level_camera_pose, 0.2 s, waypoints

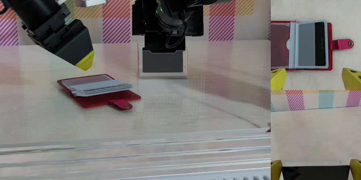R 62 94 762, -3 30 95, 100 0 3, 85. L -94 124 566, 50 82 27, 48 -1 -88, 70. Camera 197, 0 30 95, 100 0 0
R516524440497530595600500503085 L476531391550582527548499412070

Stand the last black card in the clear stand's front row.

R514528439496531595600499504080
